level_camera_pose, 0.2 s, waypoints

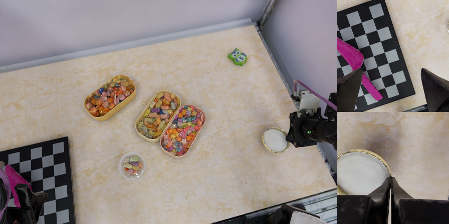R 400 672 186, -7 91 40, 99 1 17, 1. L -329 536 9, 7 72 70, 100 -3 -7, 85. Camera 740, 1 93 37, 100 -1 0
R600668297493591540599501517001 L418634252507572570600497493085

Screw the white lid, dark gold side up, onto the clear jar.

R597658297490590543599504516000 L427629270526554580596493473086
